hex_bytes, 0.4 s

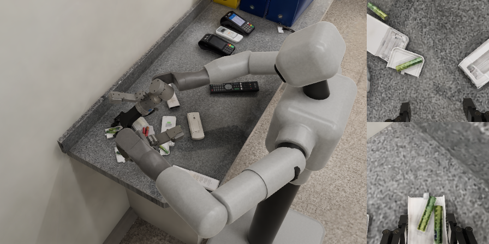R -263 1149 902, -73 65 -22, -29 0 96, 44. L -88 1097 740, 23 88 43, 51 27 -82, 62. Camera 1169, 0 77 63, 100 0 0

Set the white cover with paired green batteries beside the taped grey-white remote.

8027FA80C7FD8177FF7BD9199297FF63E753B1F20D
